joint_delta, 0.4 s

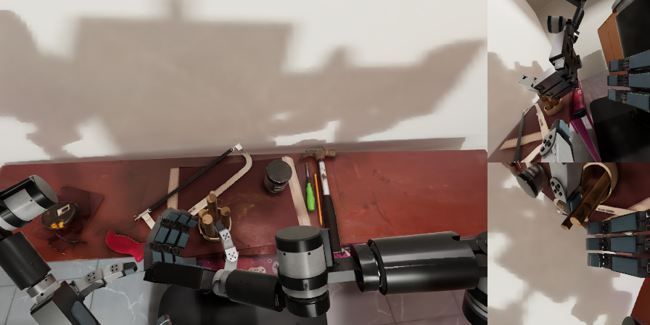R joints 137 -91 -7 63 -159 26 -59, 397 111 127, 98 -19 -1, -19 -98 -4, 44, tips -112 -64 131, -110 -114 135, -86 -132 134, -62 -150 126. L joints 1 75 -86 91 -43 57 -94, 267 244 87, 67 -73 -14, -71 -69 15, 109, tips -110 45 143, -155 168 134, -129 188 131, -104 208 123. Torso joints 10. Base. Camera 220 57 734, 49 -5 -87, -1 -100 6

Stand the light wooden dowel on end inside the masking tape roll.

R492497509509490516500499t500499499i500500500m500500500r500499500 L500500500500500500500499t501500500i499501500m499501500r500501500 B500500500
